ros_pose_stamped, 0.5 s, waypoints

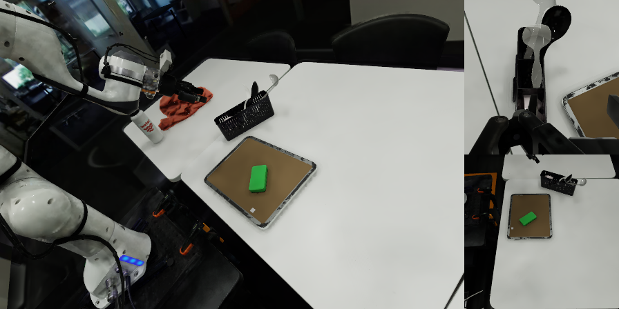R 563 133 269, 60 -33 -73, -47 -88 1, 75. Camera 218 -623 642, 29 71 -64, 65 -64 -41
pose: {position: {x: 0.5631, y: 0.1331, z: 0.2691}, orientation: {x: 0.903, y: -0.224, z: 0.355, w: 0.094}}
gripper: {position: 0.0752}

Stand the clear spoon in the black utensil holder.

pose: {position: {x: 0.5657, y: 0.1343, z: 0.2693}, orientation: {x: 0.903, y: -0.225, z: 0.355, w: 0.093}}
gripper: {position: 0.0753}
